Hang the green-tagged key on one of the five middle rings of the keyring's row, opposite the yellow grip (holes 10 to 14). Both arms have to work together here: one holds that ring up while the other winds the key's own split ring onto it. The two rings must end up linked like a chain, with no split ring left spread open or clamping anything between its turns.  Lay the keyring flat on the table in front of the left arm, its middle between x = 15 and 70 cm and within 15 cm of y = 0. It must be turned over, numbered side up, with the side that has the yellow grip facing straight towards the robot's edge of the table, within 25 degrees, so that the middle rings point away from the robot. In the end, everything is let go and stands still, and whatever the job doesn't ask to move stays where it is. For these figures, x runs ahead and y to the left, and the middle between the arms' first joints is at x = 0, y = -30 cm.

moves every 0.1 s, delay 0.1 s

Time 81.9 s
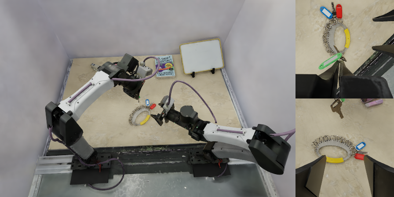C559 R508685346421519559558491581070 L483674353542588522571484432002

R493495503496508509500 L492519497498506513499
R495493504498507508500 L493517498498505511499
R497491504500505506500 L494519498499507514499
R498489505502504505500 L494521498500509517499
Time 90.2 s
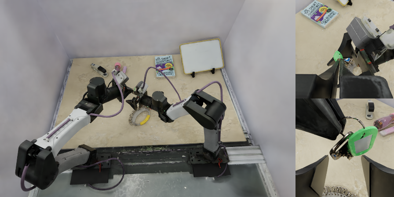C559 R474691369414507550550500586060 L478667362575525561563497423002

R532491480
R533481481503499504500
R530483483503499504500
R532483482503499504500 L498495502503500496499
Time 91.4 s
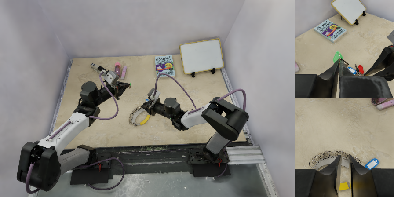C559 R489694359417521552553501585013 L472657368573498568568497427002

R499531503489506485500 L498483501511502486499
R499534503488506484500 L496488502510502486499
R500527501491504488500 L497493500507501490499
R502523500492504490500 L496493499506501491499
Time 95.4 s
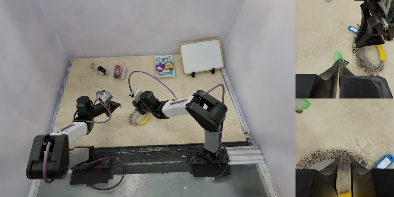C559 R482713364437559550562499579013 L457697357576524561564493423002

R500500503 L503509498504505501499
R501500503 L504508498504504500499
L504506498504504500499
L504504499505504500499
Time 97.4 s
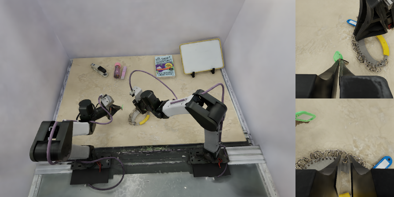C559 R482713365436558550562500579013 L457703356577523559561497421002

R498503498
R498503498
R497503496
R496504494
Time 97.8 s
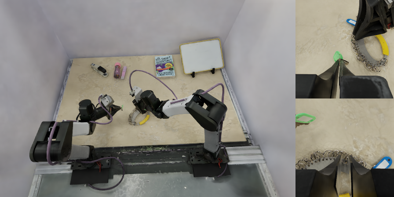C559 R482713365436558550561500579013 L457703356578523559561496421002

R495504494
R495504494
R497505495
R498505497
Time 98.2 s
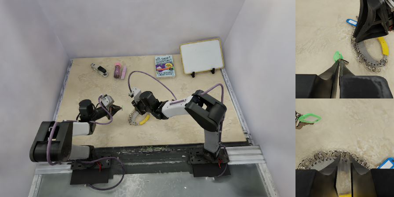C559 R480713363435558549560500580013 L457703356578523559561496421002

R499504498
R500504499
R501504500499503499500
R501504500499503499500
R501504500499503499500
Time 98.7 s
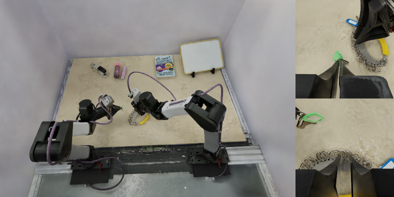C559 R480713363435558549560499580013 L457703356578523559561496421002

R501504500
R501503500
hold
hold
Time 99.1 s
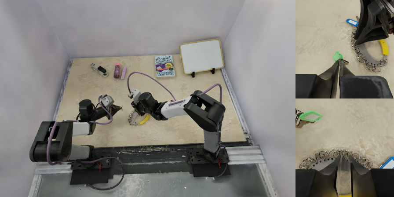C559 R480714363436559550561500579013 L457703356578523559561496421002

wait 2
R501499502
R503499505
R504499505
R505499506
R506499507
R506499507
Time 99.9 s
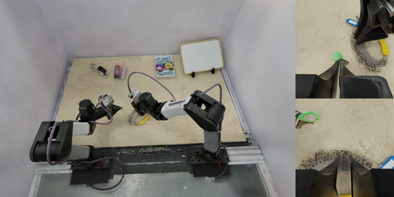C559 R481714363437559550562500578013 L457703356578523559561496421002

R505499506
R503499503
R502499502
R501499502
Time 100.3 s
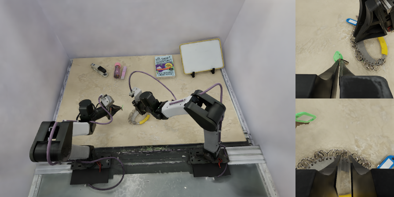C559 R482714364437559551563500578013 L457703356577523559561496421002

R502499502
R501499502
R501499501
hold
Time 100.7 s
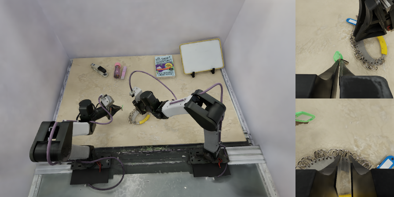C559 R482714365437559550562500578013 L457703356577523559561496421002

hold
R499498500
R499498501
R499498501
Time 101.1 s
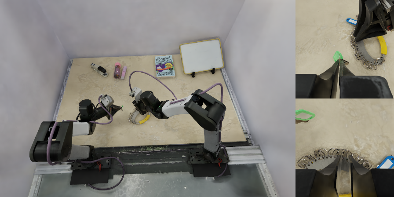C559 R482714365436559550561500579013 L457703356577523559561496421002

R499497501
R499498501
R499498501
R499498501
R499498501
hold
R500500500
R500501500
R500502500
R500503500
R500504500
R500504500
R500504500
R500504500
R500504500
R500505500
R500505499
R501504499
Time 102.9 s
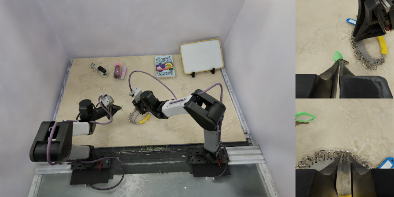C559 R482715365436558550561500579013 L457703356577523559561496421002

R501503498
R501502498
R502502498
R502503498
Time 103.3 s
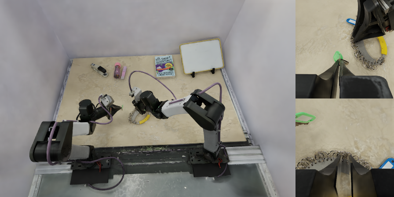C559 R482715365436558550561500579013 L457703356577523559561496421002

R502503498
R502503498
R501502498
R501501499
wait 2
R500498499
R499495498
R500492499
R500488499
R502488502
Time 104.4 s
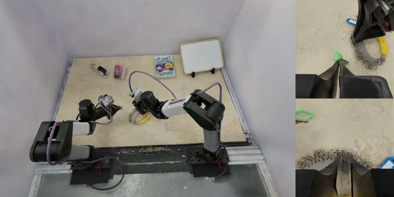C559 R482715365436559550561500579013 L457703356577523559561496421002

R504488504
R504486507
R504485507
R503486507
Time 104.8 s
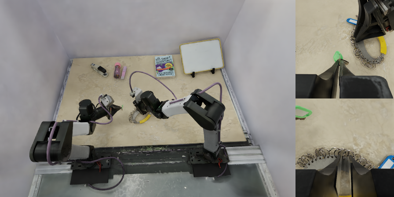C559 R484716366437560549562500578013 L457703356577523559561496421002

R502487507
R501487505
R501486505
R500486504
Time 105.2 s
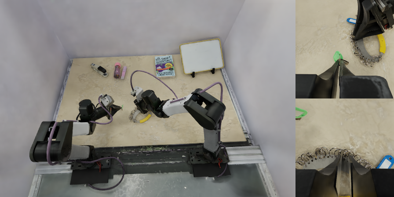C559 R484716367437560549562501578013 L457703356577523559561496421002

R499486503
R499486503
R499486503
R499487503
R498489503
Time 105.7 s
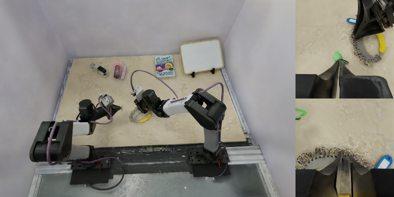C559 R485715367437560549562500579013 L457703356577523559561496421002

R498493502
R498497501
R498499501
R497498501
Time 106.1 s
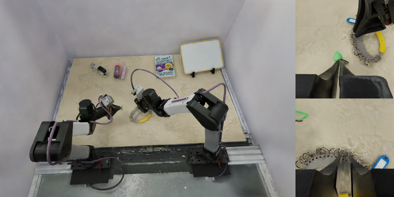C559 R485714367437560550561500579013 L457703356577523559561496421002

R497497502
R498498502
hold
hold
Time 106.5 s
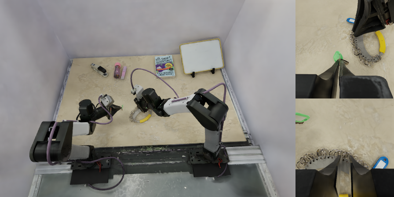C559 R484713367436559550561500579013 L457703356577523559561496421002

hold
R499500498
R498499496
R500495495
R502492494
R504488494
R505486493
R505492493
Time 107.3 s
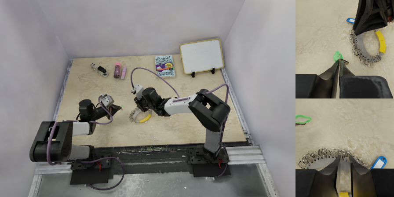C559 R484709367436558550561500579013 L457703356577523559561496421002

R505500493
R505506493
R504508493498500498500
R504508494
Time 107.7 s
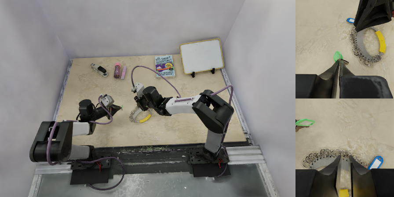C559 R485707367435557551561500579013 L457703356577523559561496421002

R504507494
R504507494
R504507494
R503505495
R500502497
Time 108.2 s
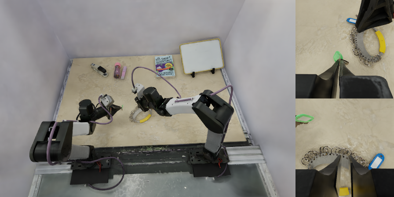C559 R486709366436559550561500579013 L457703356577523559561496421002

hold
R499498500
hold
hold
hold
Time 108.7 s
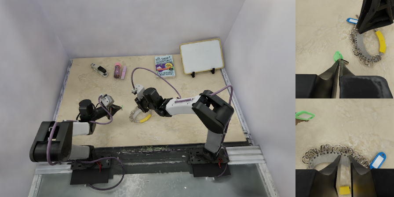C559 R486709365436559550561500579013 L457703356577523559561496421002

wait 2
R499502503498495499500
R499505505495490497500
R498506508494486496500
R497506511493483496500
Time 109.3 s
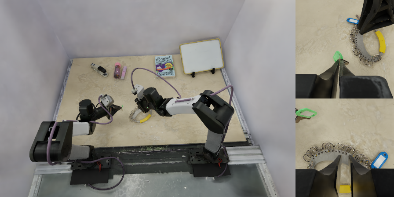C559 R486709365434561544557502582013 L457703356577523559561496421002

R497509510494485496500
R498516504493483495500
R498518502492482494500
R497516502493483495500
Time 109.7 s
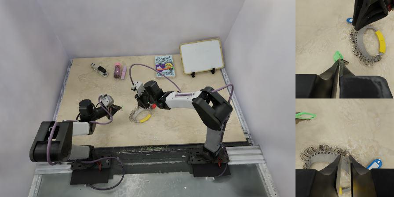C559 R484709369431564533547504588013 L457703356577523559561496421002

R498512503495488496500
R500511500496492497500
R499510498497494498500
R498508501498496499500
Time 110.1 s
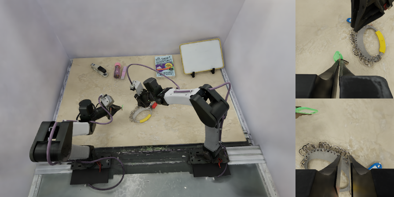C559 R484710369430567526540506591013 L457703356577523559561496421002

R498507503499497499500
R498507503499497499500
R499506503
R500504502
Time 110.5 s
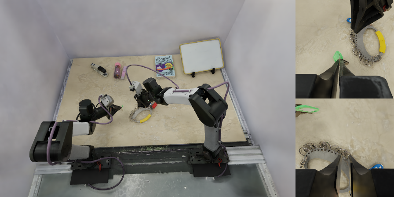C559 R483712369430568524538507592013 L457703356577523559561496421002

R500501502
hold
hold
hold
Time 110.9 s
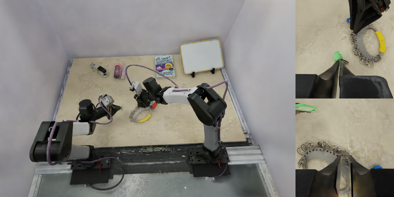C559 R483712370430568523537507593013 L457703356577523559561496421002

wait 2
R501503500
R501504501
R501506501
R501506501
R500505501
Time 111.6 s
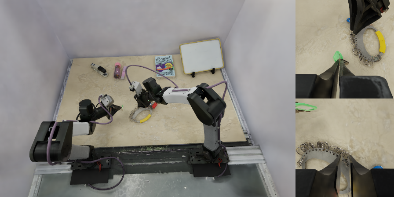C559 R484713370431569522537507593013 L457703356577523559561496421002

R499504500
R499503499
R498502498
R498502497
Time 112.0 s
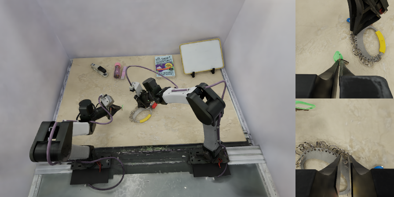C559 R483714370431569522537507593013 L457703356577523559561496421002

R498503496
R499503496
R500504497
R501504497
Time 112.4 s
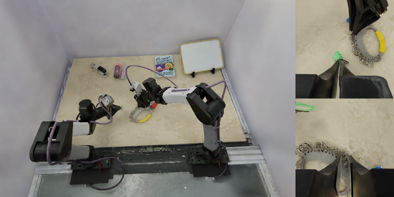C559 R483714370430568523537507593013 L457703356577523559561496421002

R501504497
R501504496
R501504496
R501503496
hold
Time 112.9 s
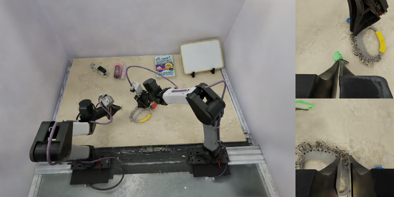C559 R484715369430568523537507593013 L457703356577523559561496421002

hold
hold
hold
hold
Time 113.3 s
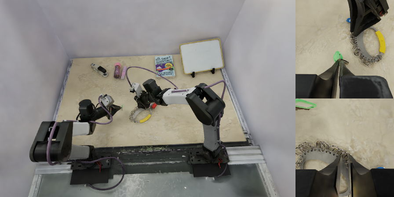C559 R483715369430568523537507593013 L457703356577523559561496421002

hold
R500499500
R500499499
R499499498
R499499497
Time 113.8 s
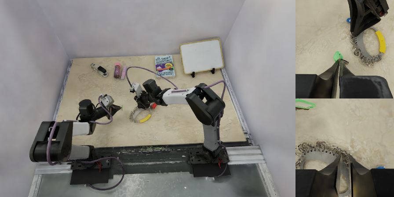C559 R483715369431568523538507592013 L457703356577523559561496421002

R499498498500500500494
R499498498500500501494
R499497500500500501490
R499497500
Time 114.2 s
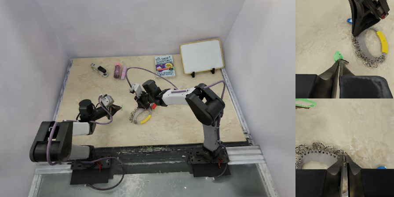C559 R483716368431568523538507592004 L457703356577523559561496421002

R499497500
R499497500
R499497500
R499497500
R499497500
R499497500
R499497500
R499497500
R499497500
R499497500
R499497500
R499497500
R499498500
hold
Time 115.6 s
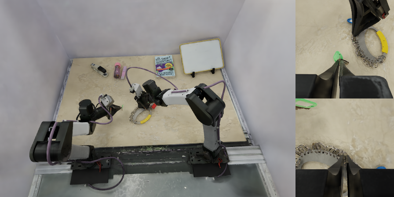C559 R483715368431568523538507592003 L457703356577523559561496421002

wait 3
R500501500
R500502500
R500502500500500500514
R500502500500500500507
R500502500500500500506
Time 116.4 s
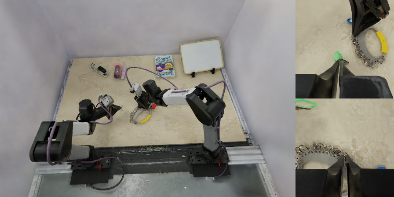C559 R483715368430568523538507592013 L457703356577523559561496421002

hold
R500502500
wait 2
R500502500495498501500
R500503500490496501500
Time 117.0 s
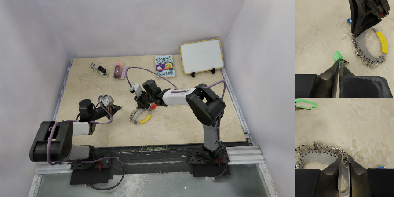C559 R483715368430568523537508592009 L457703356577523559561496421002

R500503500485494502500
R500504501481494502500
R503510500479493501500
R506517494476492499500
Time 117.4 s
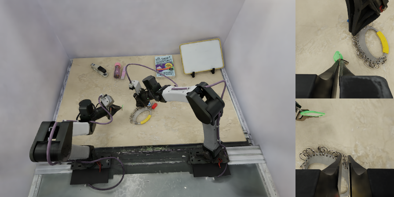C559 R480712370425565512532519593009 L457703356577523559561496421002

R506518490475491499500
R505515489475491499500
R506513489481493499500
R507512490487495499500
